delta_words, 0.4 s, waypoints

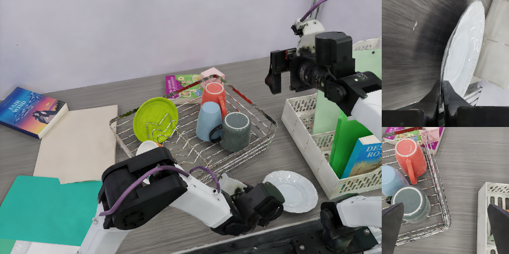R 238 591 752, -31 37 88, 94 0 34, 92. L 215 848 543, 38 57 73, 40 -81 44, 2. Camera 890, 0 72 69, 100 0 0

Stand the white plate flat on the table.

R right 0 tipaway 0 L down 7 away 4 tipaway 2 ccw 1 tipright 1 close 2
